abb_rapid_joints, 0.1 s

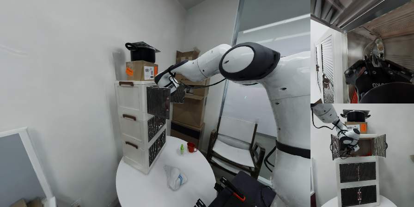R joints -16 24 20 -95 55 141 14, 779 119 606, 48 63 -61, 55 32 77, 24. Camera 71 404 831, 84 -48 -26, -50 -87 -2
MoveAbsJ [-15.9,24.0,20.3,-94.7,55.3,141.1,14.1], vmax, fine, tool0;
g_MoveTo 24.1;

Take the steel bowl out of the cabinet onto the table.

MoveAbsJ [-16.1,23.5,20.3,-95.4,55.5,140.8,14.0], vmax, fine, tool0;
g_MoveTo 24.0;
